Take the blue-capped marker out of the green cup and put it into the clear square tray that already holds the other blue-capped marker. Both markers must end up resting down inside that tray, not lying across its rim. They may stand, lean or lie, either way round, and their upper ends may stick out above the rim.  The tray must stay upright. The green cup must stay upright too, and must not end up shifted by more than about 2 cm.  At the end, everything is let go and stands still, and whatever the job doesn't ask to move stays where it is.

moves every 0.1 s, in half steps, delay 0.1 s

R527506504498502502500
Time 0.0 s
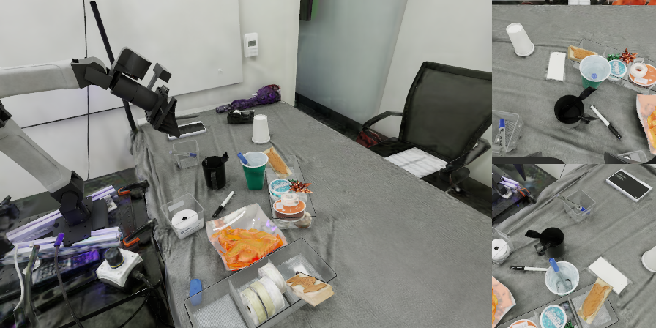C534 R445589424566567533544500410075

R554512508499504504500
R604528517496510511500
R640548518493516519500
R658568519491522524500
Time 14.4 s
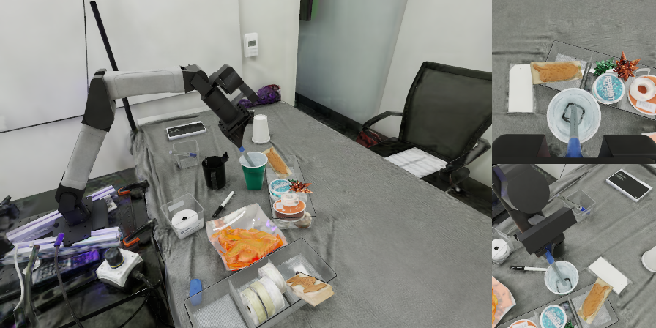C534 R491607430553583518532501405014

R415346515508498489490
R377380540509496493490
R350418565510496497490
R326456584508496503490
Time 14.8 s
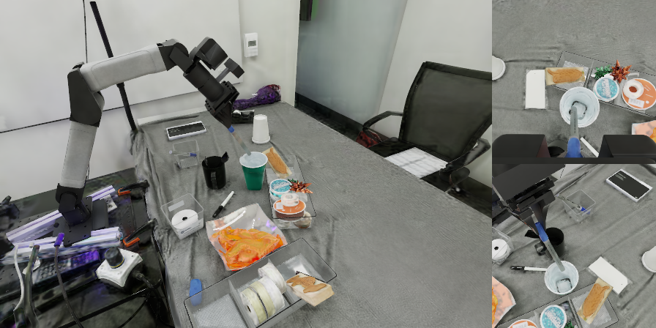C534 R481589432556580522534502406014

R331476588508498503490
R343482584508502503490
R350480579510506501490
R356488576512510498490
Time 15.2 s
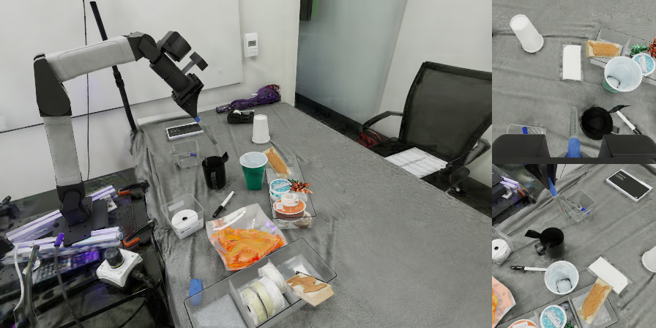C534 R452587449549582527541506409014

R355502570510510499490
R381526556510512499490
R410544546510514497490
R451544527511516494490
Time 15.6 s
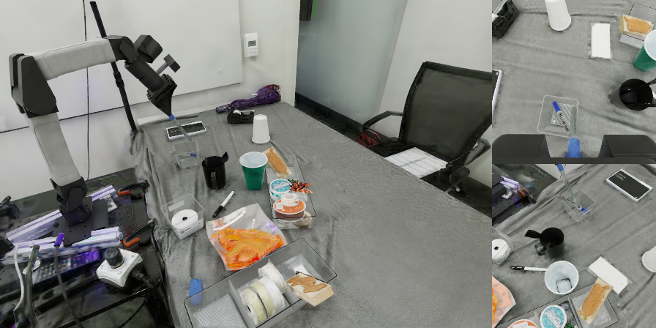C534 R428592461545584529543508410014

R480532517511516490490
R502500512514512488490
R510478511516510486490
R507466509516506487490
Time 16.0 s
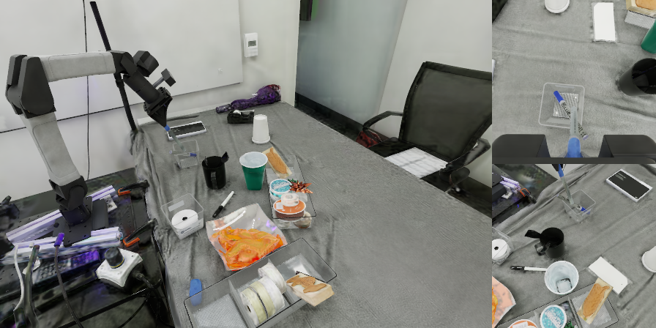C534 R422602463545585526539507408014

R503468504513504490490
R500474500511504490490
R500476498509502493490
R500480500507502493490
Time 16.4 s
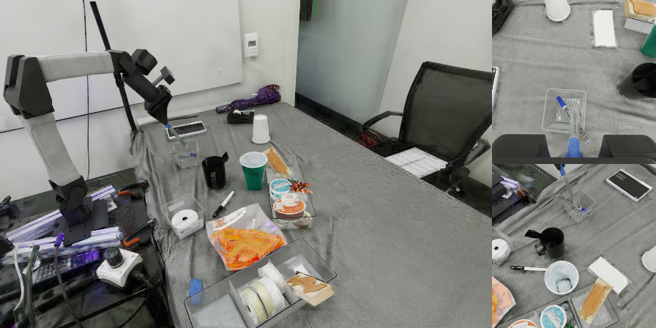C534 R423600464548583528538509408014

R500486502503502495490
hold
hold
R500504498
